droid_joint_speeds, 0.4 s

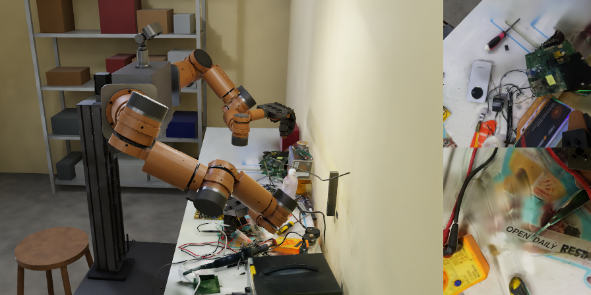R joints 153 -74 -40 20 -141 -90 32, 332 -180 19, 2 4 -100, -21 -98 -4, 40, tips -95 -77 146, -96 -115 149, -75 -135 146, -37 -90 43, -19 -109 35. L joints -134 -88 -36 70 -131 122 -83, 528 345 257, 12 0 -99, 10 100 1, 62, tips -95 72 151, -111 136 155, -87 153 152, -37 90 42, -18 109 35. Camera 435 -1776 951, -10 93 -34, 99 11 0

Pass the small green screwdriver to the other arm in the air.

[-0.04, -0.05, -0.02, -0.12, 0.03, -0.05, 0.02, 0.74, 0.001, -0.005, -0.005, 0.000, 0.000, 0.000, -0.003, -0.002, -0.004, 0.000, 0.000, 0.000, 0.000, 0.000, 0.000, 0.00, 0.00, 0.00, 0.00, 0.00, 0.00, 0.00, 0.60, 0.000, 0.000, 0.000, 0.000, 0.000, 0.000, 0.000, 0.000, 0.000, 0.000, 0.000, 0.000, 0.000, 0.000, 0.000]
